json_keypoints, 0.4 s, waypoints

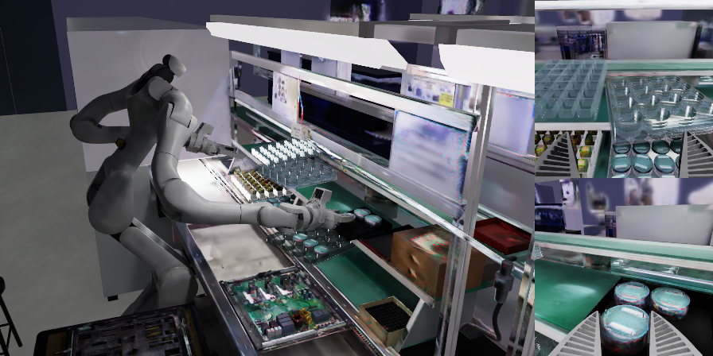R 531 -384 232, 86 42 -30, 43 -90 -1, 52. L 345 262 304, 94 1 -34, 1 -100 0, 119. Camera -308 -1707 937, 36 87 -34, 93 -38 0
{"right": {"points": [428.3, -434.2, 268.2, 515.4, -351.5, 232.2, 546.8, -416.6, 231.4]}, "left": {"points": [232.3, 260.9, 345.3, 345.3, 192.1, 304.1, 344.5, 330.9, 304.0]}}

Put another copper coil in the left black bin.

{"right": {"points": [458.5, -436.9, 259.1, 543.2, -348.6, 224.1, 580.3, -425.0, 224.0]}}
